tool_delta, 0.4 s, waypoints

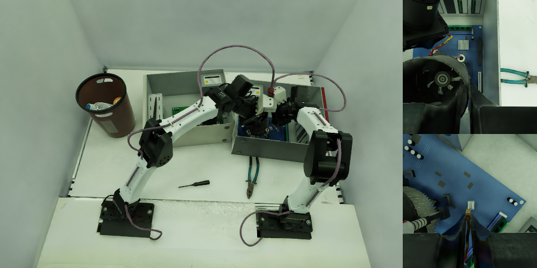R 329 905 567, -27 82 51, 88 0 47, 5. L 226 791 482, 83 55 -10, -12 0 -99, 6. Camera 990, 0 88 48, 100 0 0

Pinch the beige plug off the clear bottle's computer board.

R505505492500500500511 L500500500500500500494
